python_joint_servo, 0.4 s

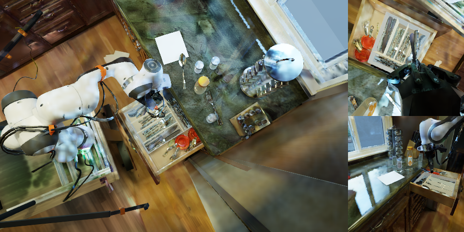R joints 11 -1 -4 -130 -9 119 -23, 462 33 43, -19 -16 -97, -57 82 -2, 12. Camera 498 -214 1247, 4 10 -99, 93 -37 0
arm.servo_j([0.195, -0.013, -0.062, -2.273, -0.155, 2.075, -0.393])
arm.gripper.move(0.012)

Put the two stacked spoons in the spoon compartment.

arm.servo_j([0.168, -0.023, -0.085, -2.435, -0.096, 2.232, -0.208])
arm.gripper.move(0.000)
